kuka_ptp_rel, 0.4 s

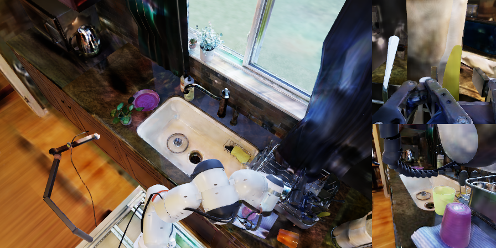R joints -47 27 14 -116 -130 116 -33, 526 -534 182, 23 -97 -8, -97 -23 1, 50. Camera -128 -277 1429, 40 36 -84, 67 -74 0

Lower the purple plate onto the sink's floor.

PTP_REL {A1 -0.06, A2 -0.04, A3 0.01, A4 0.02, A5 -0.09, A6 0.14, A7 0.07}
GRIP(50.3)
